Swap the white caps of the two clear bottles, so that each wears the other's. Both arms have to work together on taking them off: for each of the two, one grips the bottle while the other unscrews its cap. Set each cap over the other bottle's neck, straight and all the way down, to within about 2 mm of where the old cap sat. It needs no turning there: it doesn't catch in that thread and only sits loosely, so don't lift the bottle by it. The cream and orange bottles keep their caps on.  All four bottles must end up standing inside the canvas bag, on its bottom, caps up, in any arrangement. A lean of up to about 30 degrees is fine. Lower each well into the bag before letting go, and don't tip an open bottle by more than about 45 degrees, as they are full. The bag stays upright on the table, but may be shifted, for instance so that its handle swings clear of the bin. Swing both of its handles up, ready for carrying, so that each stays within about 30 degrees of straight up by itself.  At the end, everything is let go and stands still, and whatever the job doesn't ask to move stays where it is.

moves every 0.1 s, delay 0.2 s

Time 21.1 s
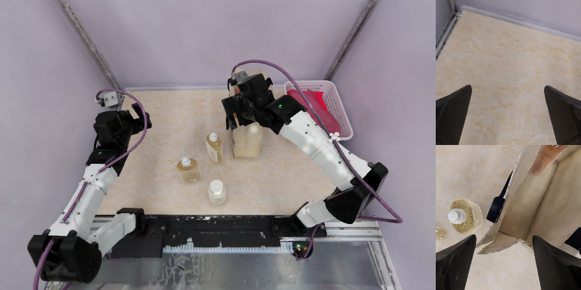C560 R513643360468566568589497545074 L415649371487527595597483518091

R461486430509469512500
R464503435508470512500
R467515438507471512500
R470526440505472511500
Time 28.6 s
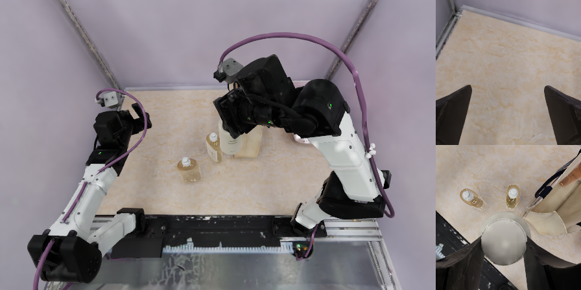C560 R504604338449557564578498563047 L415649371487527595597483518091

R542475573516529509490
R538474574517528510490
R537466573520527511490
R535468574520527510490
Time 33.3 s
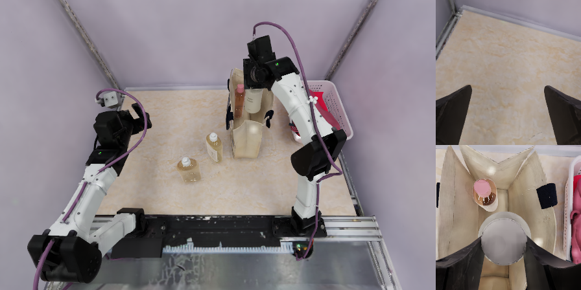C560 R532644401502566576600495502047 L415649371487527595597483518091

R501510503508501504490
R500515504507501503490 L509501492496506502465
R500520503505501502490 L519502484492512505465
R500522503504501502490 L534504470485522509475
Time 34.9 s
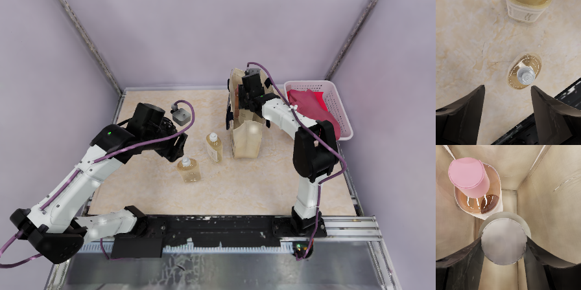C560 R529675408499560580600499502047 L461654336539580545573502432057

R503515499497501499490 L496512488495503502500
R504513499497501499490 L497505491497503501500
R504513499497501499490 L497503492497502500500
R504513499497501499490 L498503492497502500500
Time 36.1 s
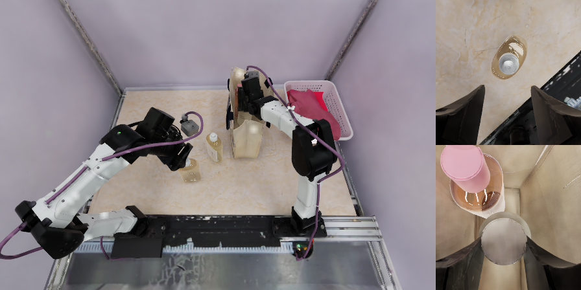C560 R528679408498560580600501502047 L462659330538586534567500425057

R504502498
R504502498
R504502498
R504502498
R504502498
R504502498
R504501498
R504502498
R503502498
R503501498
R503501498
R502501498
R501501498
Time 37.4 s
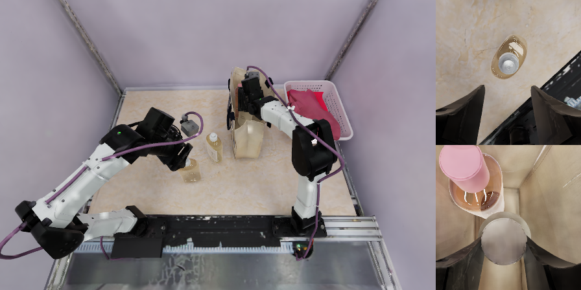C560 R529679408499560580600500501047 L462659330538586534567500425057

R501501498
R501501498
R501501498
R501501498
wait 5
R501501499499500500515 L507505508502500498500
R501501499499500500515 L514509516504499496500
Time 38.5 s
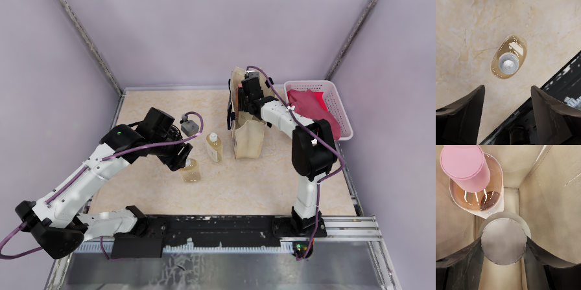C560 R529679408499560580600499501047 L462659330538586534567500425057

R501501499499500500515 L515517515503500497500
R495501498 L515522513502500498500
R496498493496499501500 L511522509500500499500
R499495488492499500500 L508520505
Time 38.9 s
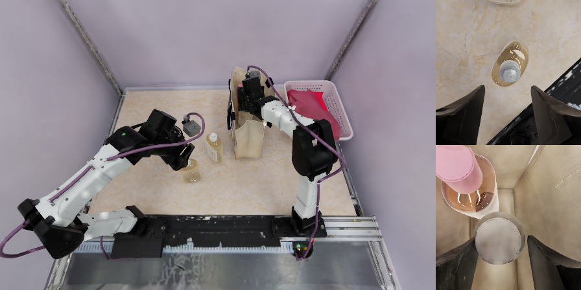C560 R531679408502560580600497500061 L463663332540585535567500425057

R500483481492500500500 L505516503500499500500
R501473476492500500500 L503514501499499500500
R500458467494500500500 L502509501
R498444461495500501500 L502504502
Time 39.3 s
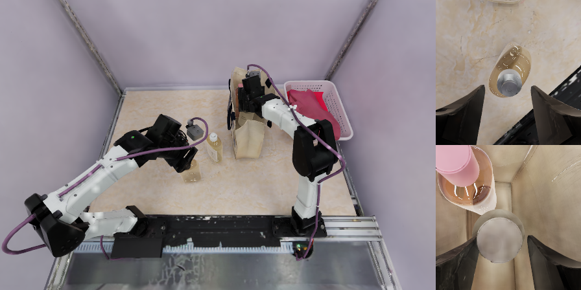C560 R532678405504565576600494500061 L464670332539586534566500425057

R493427464500500503500 L503501502
R488418468503499505500 L503500502
R481423477505498507500 L502501502
R479433482505498508500 L502501501
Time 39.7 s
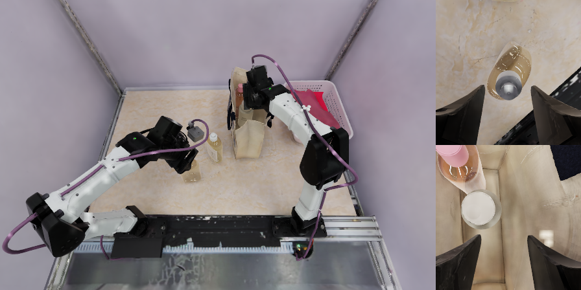C560 R536662396508567574600490498061 L464671332539586534566500425057

R480454489504498508500 L502501501
R480469492503498508500
R481484495501498507500
R482490497501498507500
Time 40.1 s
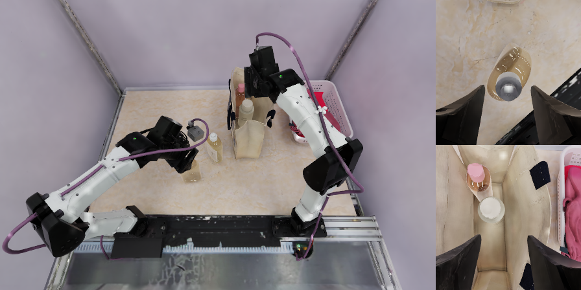C560 R535640392506562579600493498061 L465671333539585534567499425057

R482492499501498507500
R482495500501498507500
R481494501502498507500
R481494502502498507500
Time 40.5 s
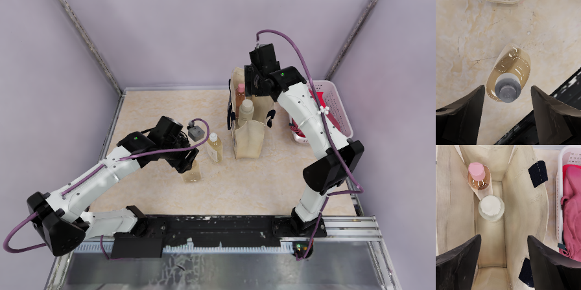C560 R535639391506562578600492499061 L465671333539586534567499426057

R482494503502498507500
R487497503501498505500
R491502503500498504500
R494506503
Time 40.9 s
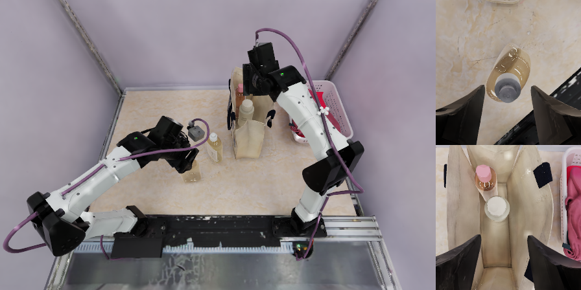C560 R532636390503561579600496499061 L465671333539586534567499426057

R495506503
R497506503
R498505503
R500504502
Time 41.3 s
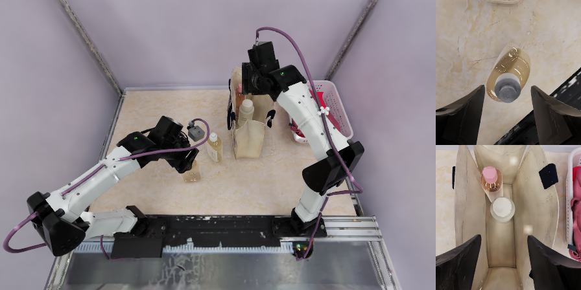C560 R530636391500561579600500500061 L465671333539586534567499426057

R501503501
R501502500
R502502500
R502502499
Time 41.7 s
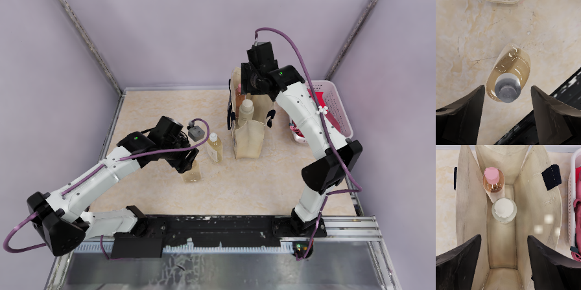C560 R530636391500561579600500500061 L465671333539586534567499426057

R502502499
R502501499
hold
hold
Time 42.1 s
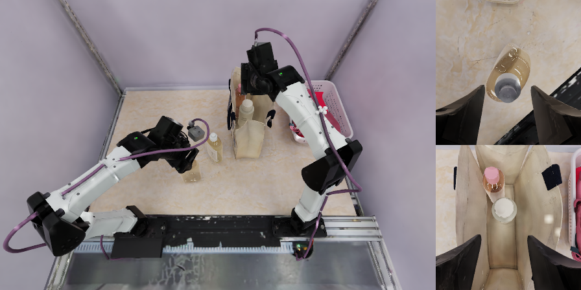C560 R530637391500561579600500500061 L465671333539586534567499426057

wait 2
R493494493505496502524 L500500500500501500460
R485487487509493505524 L500500500500501500460
R479487460511488506518 L500500500500500500460
R473476438513483508500 L499500500500500501471
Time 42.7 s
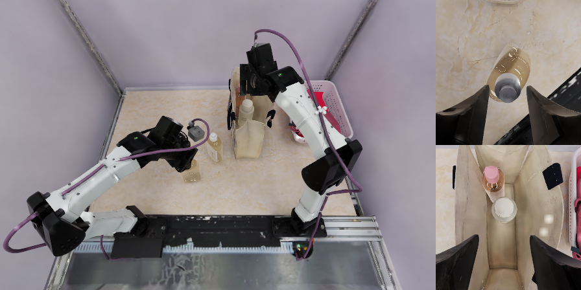C560 R529639391500562579600499501076 L465671333539586534567499426038

R472471422515481509500 L499500500500500501471
R473470420515481509500 L499500500500500501471
R471475424515481510500 L496494495498501502490
R470481428514482509500 L493489490496502504490
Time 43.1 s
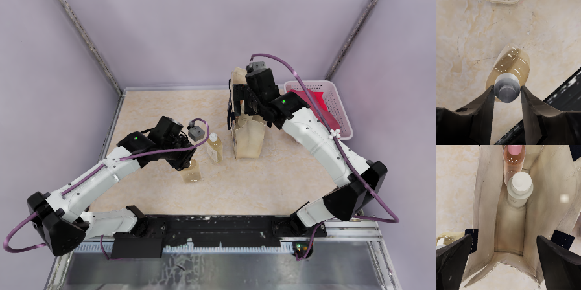C560 R523640371485557581599503517085 L465671333539586534567499425030

R462479433517480512500 L497479485496514503490
R455473436519478516500 L502469482498527501490
R449480448520477519500 L490467484501535498490
R446488458520477521500 L481466489504539493490
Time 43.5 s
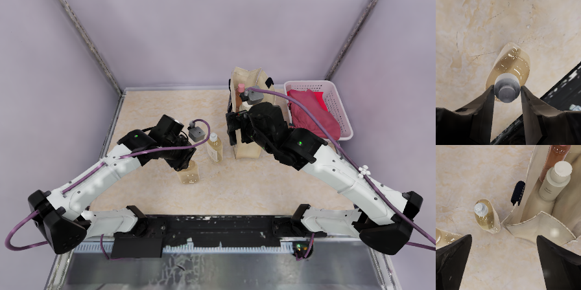C560 R512637345460545580591508541085 L464671330536589529563499423030

R447509475519479519500 L472471498506534490490
R446521483519479518500 L466474503508530490490
R446524487520478519500 L475477506509522490490
R444521486521477521500 L485480509509516489490
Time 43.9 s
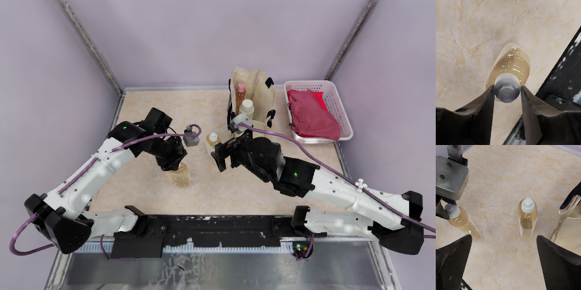C560 R496646330435526571575511565085 L453668329541590513538496408030

R443521483520476521500 L498486507508511489490
R444521481520475521500 L507492504507509490490
R448534481517476515500 L512498499505507490490
R451547482514477510500 L511503497503505491490
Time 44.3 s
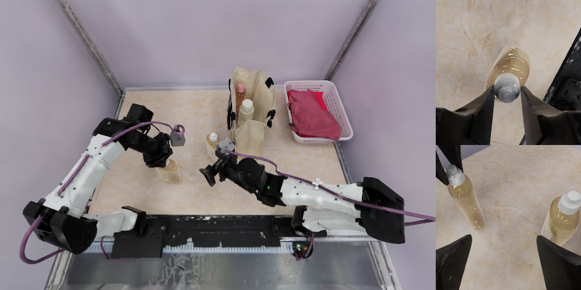C560 R484666328422517561562508578085 L446668331543589512530499405030

R459550484510480506500 L510502497503503491490
R465549486507483504500 L510498499504503491490
R473527490506488506500 L510500498503502492490
R476508495506491507500 L510503498501502492490
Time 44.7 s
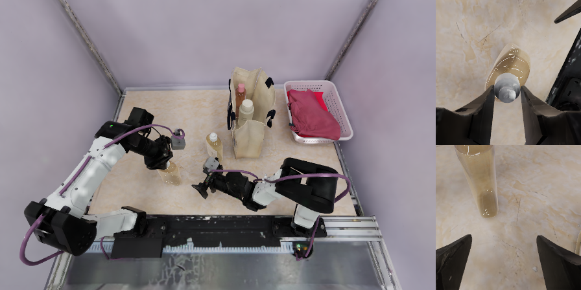C560 R473694324413519545547503588085 L446671330544589511527499404030

R478486498506494510500 L510503499500502493490
R480477499506495510500 L510503500500502493490
R484478499505496508500 L510503500499502493490
R487483499504497506500 L510503500499502493490
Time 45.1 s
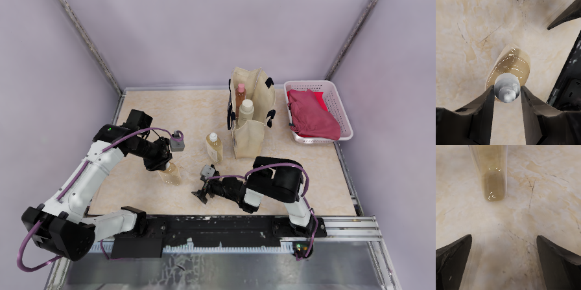C560 R470704322411520540541502591085 L446671329545588513527500404030

R488486499503497505500 L510502500499502493490
R488486498503497505500 L510503500499502493490
R490488498503497505500 L510503500499502493490
R494493498502498503500 L510503500499502493490
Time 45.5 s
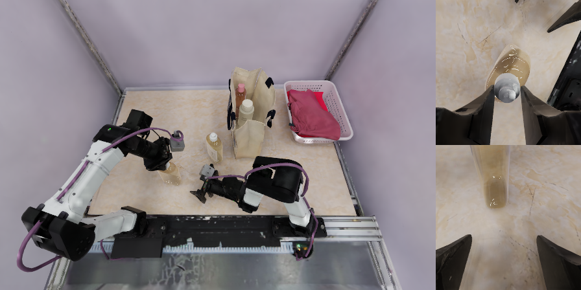C560 R468702322410517539540501592085 L446671330545588513527500404030

R498498499 L509503499499502494490
L508503499499502495490
L507503498499502496490
L507503498499502496490
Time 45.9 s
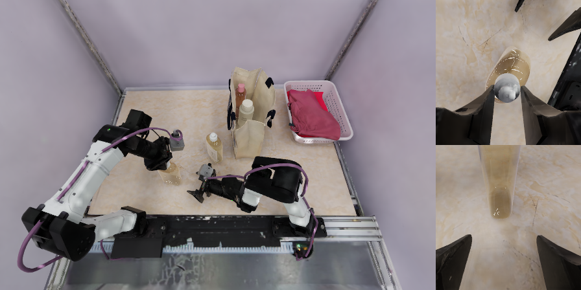C560 R466699322408512538538500593085 L447671330547587513527500404030

L506503498499502496490
L506503498499502496490
L506503498499502496490
L506503498499502496490
L506503498498502496490
L506503498498502496490
L506503498498502496490
L506503498498502497490
R490502504500501501500 L506502498498502497490
R480503508 L506501498498502497490
R467503512501501503500 L506501498498502497490
R460504513501501504500 L506501498498502497490
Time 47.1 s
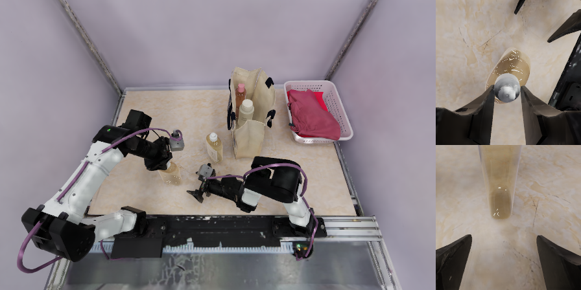C560 R465699322408512537538500593085 L447671330548587514527500404030

R458506513501501504500 L506501498498502497490
R458507513501501503500 L506501498498502497490
R467506511500501502500 L505501498498502497490
R476504510500502501500 L505501498498502497490
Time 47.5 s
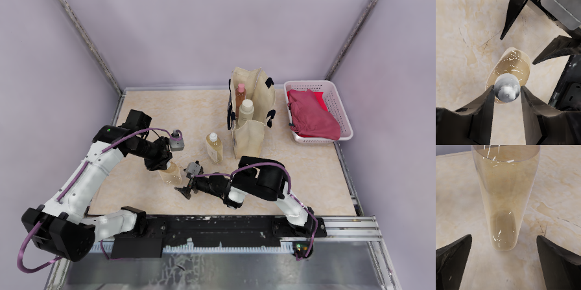C560 R451699326407505536536500593085 L447671330548587514527500404030

R490506506 L505501498498502497490
R497508504499502498500 L505501498498501497490
R502508503498502497500 L505501498498501497490
R502507503498502498500 L505501498498501497490
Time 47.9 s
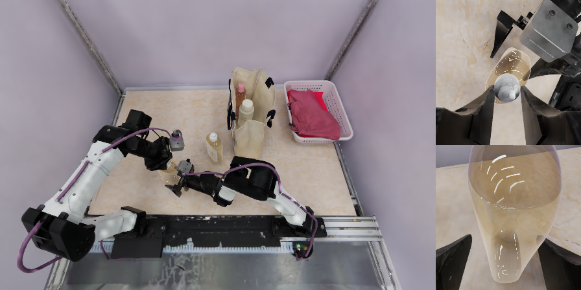C560 R442699328407500536536500593085 L447671330548587514527500404030

R502506503498502498500 L505501498498501497490
R502506503499502498500 L505501498498501497490
R502506503499502498500 L505501498498501497490
R502505503 L505501498498501497490
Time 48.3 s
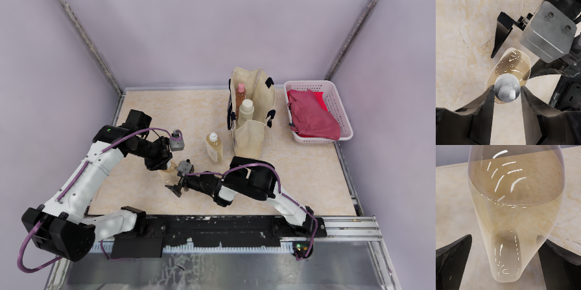C560 R442699328407501536536500593085 L447671330548587514527500404030

R501503502 L505501498498501497490
L505501498498501497490
L504501498498501497490
L504501498498501497490
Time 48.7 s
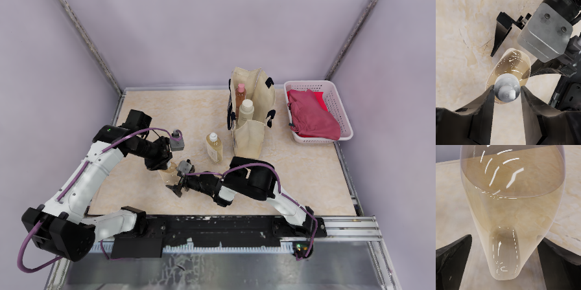C560 R443701329407502537537500593085 L447671330548586514527500404030

L504501498498501497490
R500499500500500500460 L504501498498501498490
R500499500500500500460 L504501498498501498490
R500499500500500500460 L504501498498501498490
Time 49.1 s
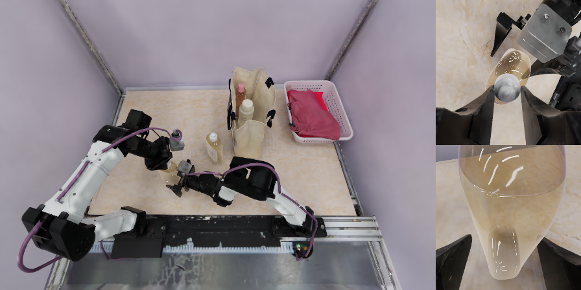C560 R443701329407503537537500593080 L448671330549586514526500404030

R500499500500500500460 L504501498
R500499499500500500460 L504501498
R499499499500500500460 L504501498
R500500499 L504501498
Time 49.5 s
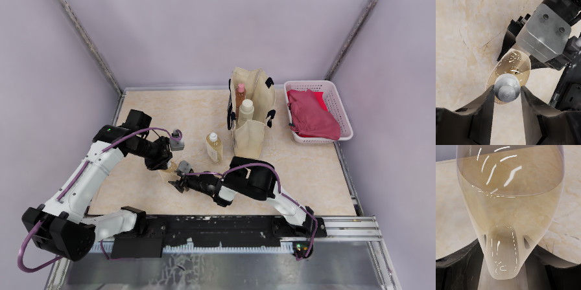C560 R443701329407503538538500593048 L448671330549586514526500404030

R500502499 L504501498
L504501498
L504501498
L504501498
L504501498
L504501498
L504501498
L504501498
L503501498
L504501498
L503501498
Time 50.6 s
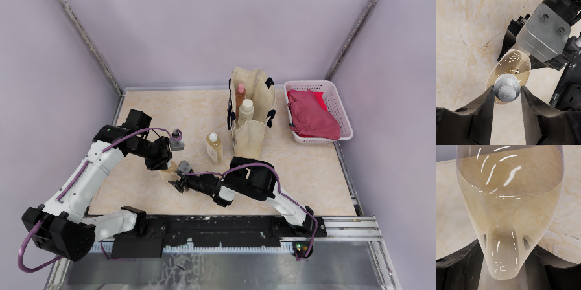C560 R443701329407503538538500593048 L448671330549586513526500404030

L503501498
L503501498
L503501498
L499500506499484500490
L494498514501468502490
L492498513502457502490
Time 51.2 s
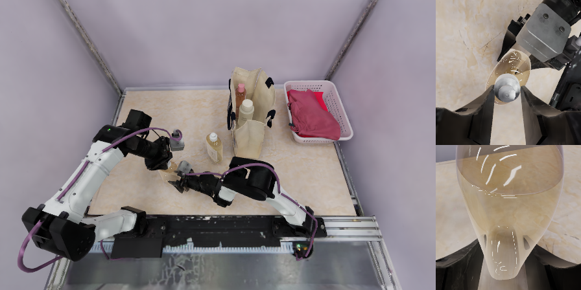C560 R443701329408502538538500592048 L448671330549586513526500404030

L491498511504451501490
L490498509505449501490
L489498508505448501490
L488498506505447501490
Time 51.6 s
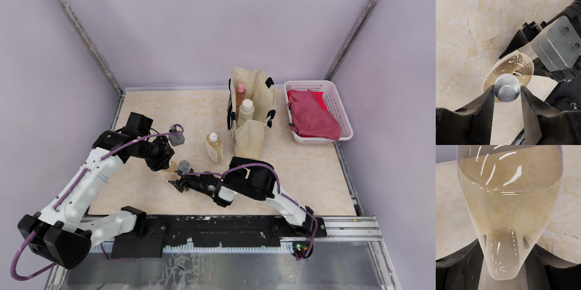C560 R443701329408502539539501592048 L447671331542586528554501416030

L488498505505447501490
L487498504506447501490
L487498503506447500490
L487498501506448500490
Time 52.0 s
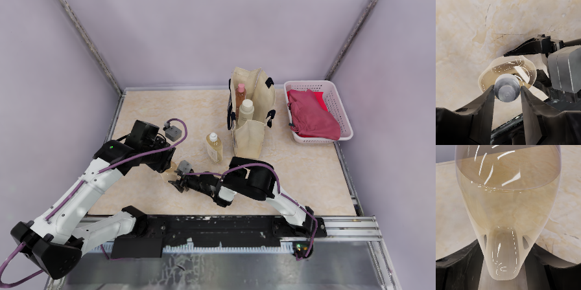C560 R443701329408502539539501592047 L446671332523586546586505449030

L487498500506448499490
L488497499505451500490
L490496498505454500490
L491495498504459501490
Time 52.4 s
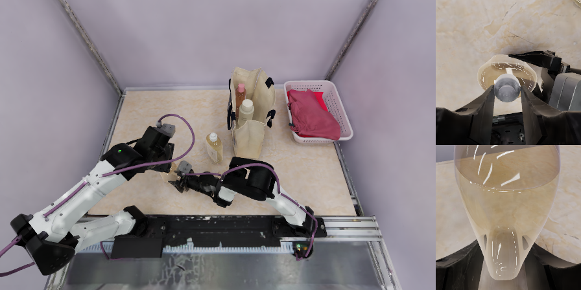C560 R443701329408502539539500592047 L445671331504583555598506482030

L492495498504463502490
L493493497503469502490
L493491497502473502490
L494486497502477501490
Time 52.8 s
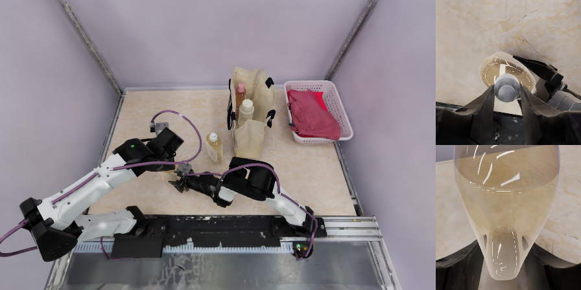C560 R443701329408502539539500592047 L445670331484582555598509515030

L495483497502480500490
L497479498503485500490
L500473501505488500490
L503470504507492498490
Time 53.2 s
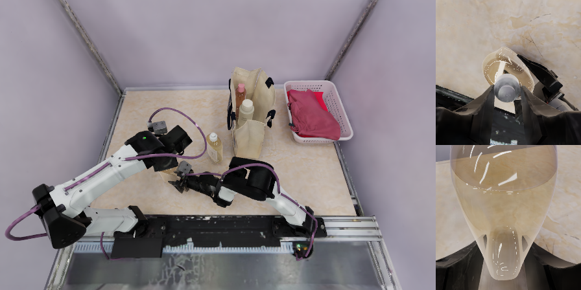C560 R443701329408502538538500592047 L444669330472583549594512533030

L505465507509495497490
R501502501 L503467508510497497490
R501503501 L501469509510498497490
R500502501 L498476507509499499490
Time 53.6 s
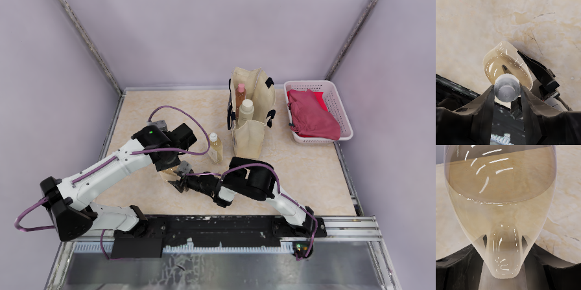C560 R443701329408502538538500592047 L446667329469584545591513540030

L491484504506498501490
L491485503506498502490
L491485503506498502490
L491486503506498502490
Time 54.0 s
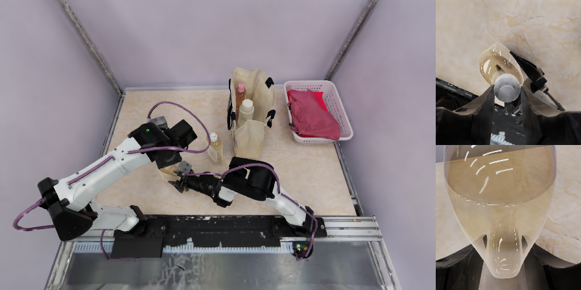C560 R443701329408502538538500592047 L448664331472583548592508539030

L491488503505498502490
L492492502504498502490
L495496501
L498500501
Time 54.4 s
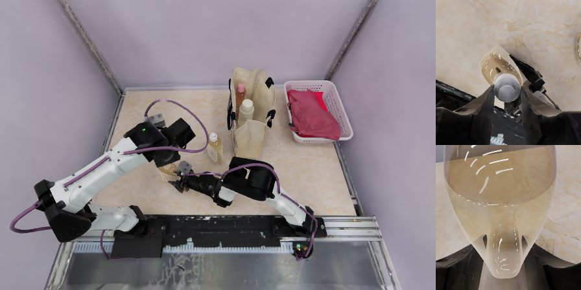C560 R443701329408502538538500592047 L447661331472581551591506541030

hold
hold
L502501500
L501502500
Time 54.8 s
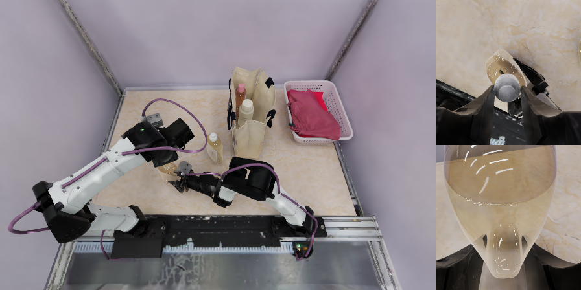C560 R443701329408502538538500592047 L446660332469580552590507542030

L501502500
L501502500
hold
hold
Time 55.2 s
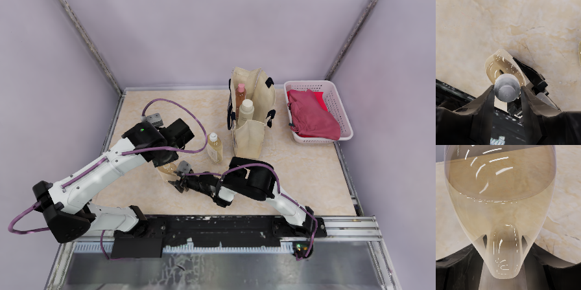C560 R443701329408502538538500592046 L446660332469580552590507542030

hold
L496502504498510500490
L491502508496520499490
L475501513498521497490
L461499516501519494490
L456505516503516494490
L458514517505516495490
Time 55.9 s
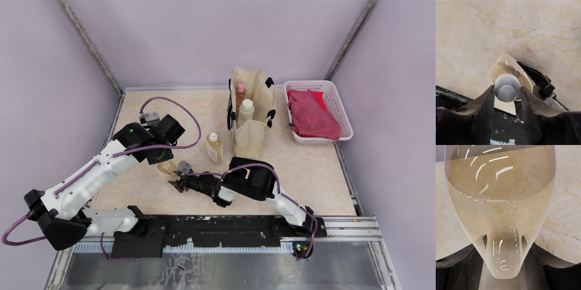C560 R443701329408502538538500592046 L440660334475581553594507534030

R501507499498500496490 L462526518504516497490
R501513499496500492490 L463534520505515497490
R499507500497500493490 L466537522506514497490
R498502501497500494490 L468537523508513498490
